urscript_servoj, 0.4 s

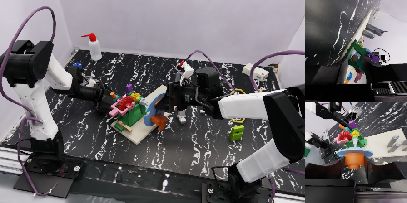R joints 34 74 31 21 -32 13, 243 -30 141, 36 87 -33, 79 -47 -39, 61. L joints 6 100 35 10 57 -56, 302 176 57, 39 -81 -44, 43 -26 86, 48. Camera -351 -97 716, 71 13 -69, 18 -98 0
servoj([0.5862, 1.2989, 0.5429, 0.3590, -0.5644, 0.2199]) # right
rq_move(81) # right
servoj([0.1044, 1.7518, 0.6079, 0.1708, 0.9956, -0.9758]) # left
rq_move(118) # left

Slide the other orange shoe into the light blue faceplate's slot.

servoj([0.5835, 1.3191, 0.5539, 0.3434, -0.5739, 0.2176]) # right
rq_move(196) # right
rq_move(117) # left
